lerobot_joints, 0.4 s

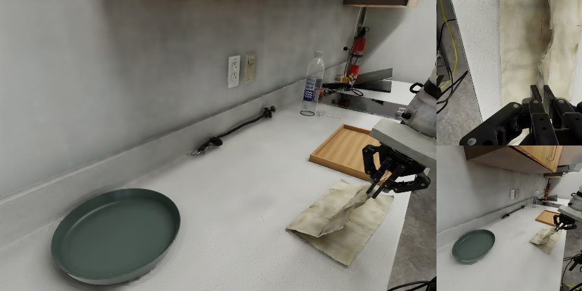R joints -15 -11 12 -165 5 168 89, 410 -35 101, 24 -3 -97, 96 -11 25, 9. Camera 383 552 440, 55 -70 -45, -78 -63 3
{"j1.pos": -14.9, "j2.pos": -11.4, "j3.pos": 11.6, "j4.pos": -165.5, "j5.pos": 4.7, "j6.pos": 168.3, "j7.pos": 89.3, "grip.pos": 10}

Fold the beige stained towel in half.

{"j1.pos": -15.7, "j2.pos": -7.2, "j3.pos": 12.2, "j4.pos": -163.1, "j5.pos": 2.9, "j6.pos": 164.2, "j7.pos": 89.6, "grip.pos": 0}
